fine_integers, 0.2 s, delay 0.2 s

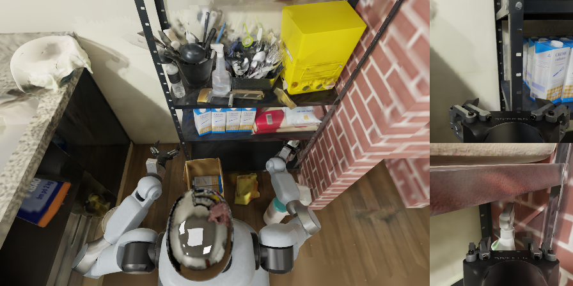R 684 -526 274, 75 -59 -30, -62 -79 -2, 59. L 536 208 524, 96 -14 -26, -15 -99 -1, 102. Camera -103 -37 1483, 54 1 -84, -1 -100 -2
68371,-52641,27427,21433,-7574,15740,5858,53623,20757,52358,24242,-1875,18585,10180

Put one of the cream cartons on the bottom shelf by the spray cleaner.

67327,-51937,27915,21463,-7631,15696,5994,53623,20757,52358,24242,-1875,18585,10180
